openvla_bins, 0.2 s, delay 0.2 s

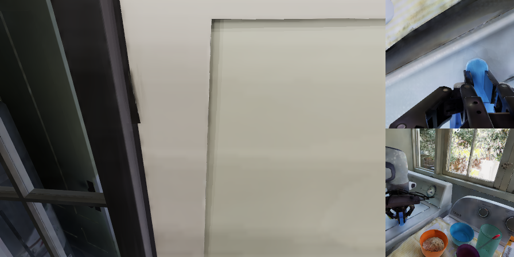R 873 218 1600, 0 87 48, -83 -27 49, 19. Camera 1011, 0 -88 -48

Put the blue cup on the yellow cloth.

127 110 117 128 132 130 1
